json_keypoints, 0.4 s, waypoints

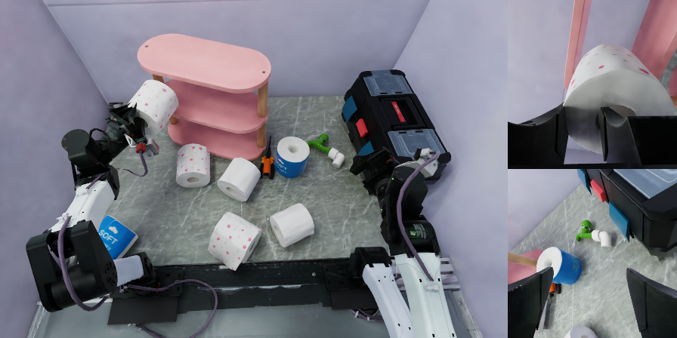R 239 -324 227, 92 -24 -30, -37 -78 -51, 87. L 393 294 314, 77 -63 11, -6 -24 -97, 30. Camera -155 12 860, 53 -3 -85, -4 -100 1
{"right": {"points": [128.4, -296.3, 263.7, 258.8, -283.1, 254.8, 219.7, -365.9, 199.9]}, "left": {"points": [300.8, 369.3, 300.8, 391.6, 287.7, 290.0, 394.4, 299.5, 338.0]}}

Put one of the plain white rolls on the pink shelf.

{"right": {"points": [128.3, -296.3, 263.6, 258.7, -283.1, 254.9, 219.7, -365.9, 200.0]}, "left": {"points": [363.5, 345.8, 299.5, 457.8, 271.2, 305.8, 458.2, 276.0, 325.2]}}
